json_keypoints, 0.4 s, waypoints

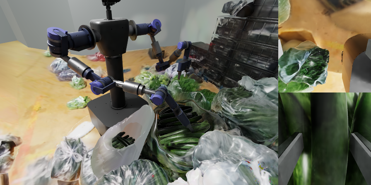R 803 -17 746, 58 30 -75, 71 -65 29, 49. L 417 463 788, 0 -1 -100, -4 -100 1, 90. Camera 1011 -644 1411, -61 55 -56, 67 74 0
{"right": {"points": [732.6, -53.6, 836.9, 778.1, 5.2, 736.5, 827.0, -39.6, 756.3]}, "left": {"points": [417.0, 464.9, 907.8, 415.1, 408.6, 788.5, 419.3, 518.1, 787.1]}}

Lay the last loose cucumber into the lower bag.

{"right": {"points": [733.5, -52.7, 835.5, 794.5, -8.1, 741.4, 812.8, -24.9, 748.8]}, "left": {"points": [416.7, 464.5, 908.1, 414.7, 407.9, 789.0, 419.1, 517.4, 787.3]}}
